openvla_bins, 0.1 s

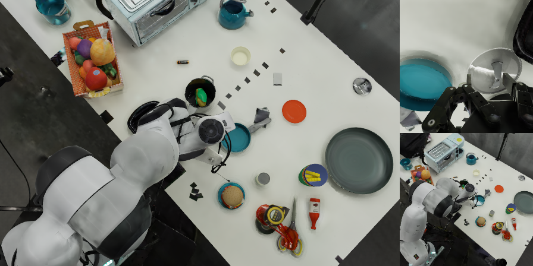R 18 -8 1185, -4 -1 100, -94 -33 -4, 60. Camera 1179, 0 -23 -97

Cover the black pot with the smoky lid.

128 128 129 128 128 128 174
